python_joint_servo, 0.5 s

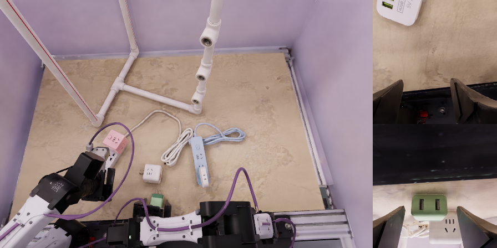R joints 90 118 79 -53 21 -82, 92 53 20, 34 -5 -94, 13 99 0, 69. L joints -32 53 38 -59 -7 -24, 133 227 81, 30 -5 -95, -13 -99 1, 65. Camera -9 -49 909, 41 -2 -91, -5 -100 0
right.servo_j([1.567, 2.061, 1.373, -0.929, 0.362, -1.436])
right.gripper.move(0.069)
left.servo_j([-0.560, 0.922, 0.669, -1.023, -0.115, -0.418])
left.gripper.move(0.065)

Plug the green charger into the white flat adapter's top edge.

right.servo_j([1.552, 2.079, 1.379, -0.928, 0.352, -1.423])
right.gripper.move(0.068)
left.gripper.move(0.066)
